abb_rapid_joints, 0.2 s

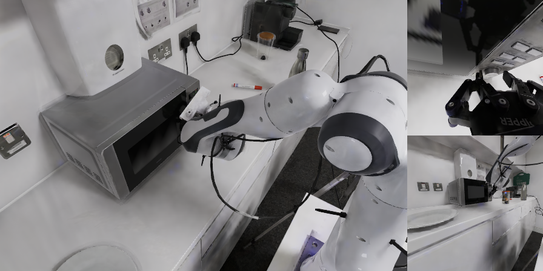R joints 5 7 -9 -137 53 198 111, 622 -168 92, 70 -30 -65, -1 -92 40, 53. Camera 149 442 769, 42 -57 -70, -81 -58 -1
MoveAbsJ [5.4,7.2,-8.5,-136.6,52.9,197.9,111.1], vmax, fine, tool0;
g_MoveTo 52.9;

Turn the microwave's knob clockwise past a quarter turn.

MoveAbsJ [3.6,7.0,-7.4,-136.9,49.8,197.2,113.6], vmax, fine, tool0;
g_MoveTo 12.5;
